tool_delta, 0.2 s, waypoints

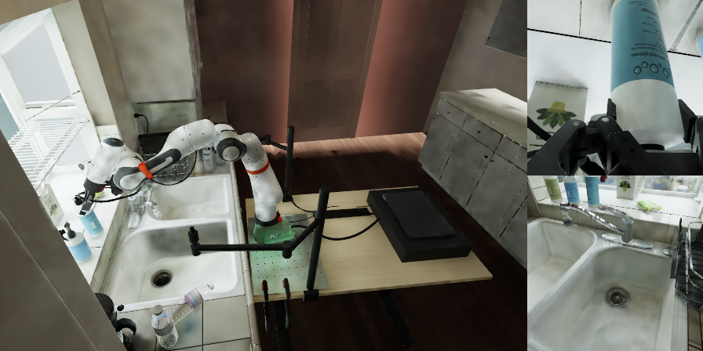R -746 847 931, -55 82 -17, 31 2 -95, 54. Camera 1090, 0 59 81, 100 0 0

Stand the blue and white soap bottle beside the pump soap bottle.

R496508506499499501485
